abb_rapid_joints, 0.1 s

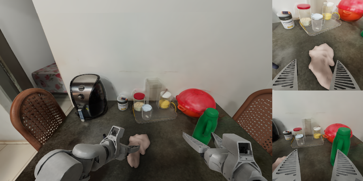R joints -144 5 9 -165 5 -24 8, 211 -255 235, 93 2 -38, 1 -100 -3, 119. L joints 95 17 12 -153 -15 78 1, 267 72 99, 64 -32 -70, -43 -90 3, 119. Base. Camera -116 26 662, 87 0 -50, 0 -100 -1
T_ROB_R: MoveAbsJ [-143.6,4.7,8.6,-165.3,5.5,-23.9,7.7], vmax, fine, tool0;
T_ROB_R: g_MoveTo 119.2;
T_ROB_L: MoveAbsJ [95.0,16.7,11.7,-152.8,-14.7,78.3,1.2], vmax, fine, tool0;
T_ROB_L: g_MoveTo 119.1;
Set_base [0.0,0.0,0.0];

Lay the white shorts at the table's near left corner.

T_ROB_L: MoveAbsJ [92.8,19.7,15.0,-149.1,-17.9,77.3,4.5], vmax, fine, tool0;
T_ROB_L: g_MoveTo 118.9;
Set_base [-0.2,0.0,0.0];
